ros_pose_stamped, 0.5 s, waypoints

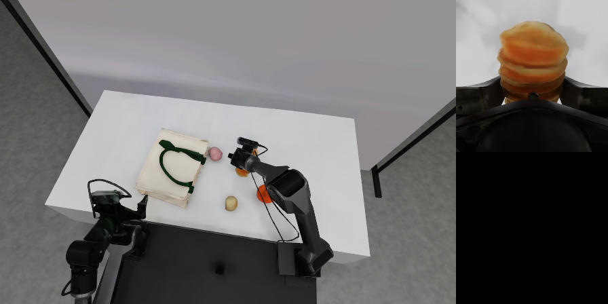R 387 -71 77, 39 -15 -91, 31 95 -3, 61. L 106 305 291, 84 -5 -53, 5 100 -1, 99. Camera -138 -23 1086, 49 3 -87, 11 -99 2
right_pose: {position: {x: 0.3874, y: -0.0709, z: 0.0769}, orientation: {x: 0.149, y: 0.965, z: -0.046, w: 0.210}}
right_gripper: {position: 0.0614}
left_pose: {position: {x: 0.1064, y: 0.3053, z: 0.2910}, orientation: {x: 0.019, y: 0.876, z: -0.016, w: 0.482}}
left_gripper: {position: 0.0994}

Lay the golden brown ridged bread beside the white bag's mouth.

right_pose: {position: {x: 0.3068, y: 0.0504, z: 0.0710}, orientation: {x: 0.034, y: 0.975, z: -0.017, w: 0.219}}
right_gripper: {position: 0.0455}
left_pose: {position: {x: 0.1064, y: 0.3052, z: 0.2910}, orientation: {x: 0.019, y: 0.876, z: -0.017, w: 0.482}}
